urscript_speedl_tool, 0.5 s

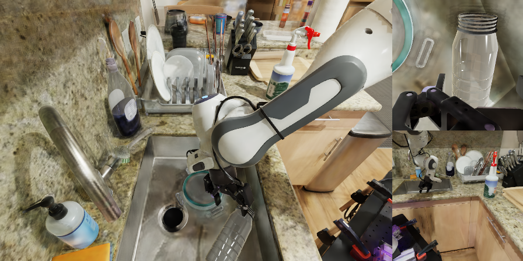R 111 563 247, 25 88 -39, 73 -44 -53, 88. Camera 673, 1 69 72, 100 -1 0

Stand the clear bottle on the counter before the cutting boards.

speedl(in_tool([-0.009, 0.003, 0.073, 0.00, -0.01, 0.01]), a=5)
rq_move(1)
